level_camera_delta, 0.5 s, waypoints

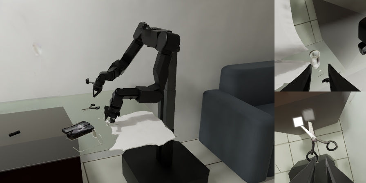R -336 704 1841, -42 91 -5, -12 0 99, 18. L -198 760 1532, -39 88 28, -92 -34 -21, 31. Base. Camera 805, 0 34 94, 100 0 0

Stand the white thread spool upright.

R500500499499499501501 L501519505503498487501 B500500499
